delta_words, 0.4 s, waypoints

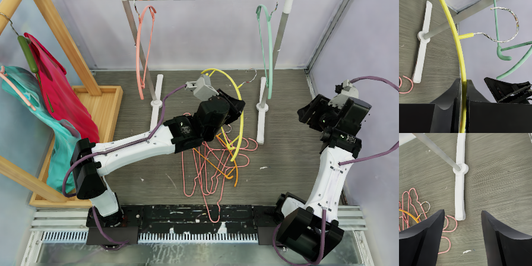R 356 683 461, -2 47 88, 93 34 -16, 49. L 116 613 456, 45 25 86, 57 -82 -7, 6. Camera 941, -1 87 49, 100 1 0

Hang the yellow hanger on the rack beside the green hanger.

R right 0 tipaway 0 open 1 L right 38 up 111 away 30 tipaway 9 cw 9 tipright 30 close 6
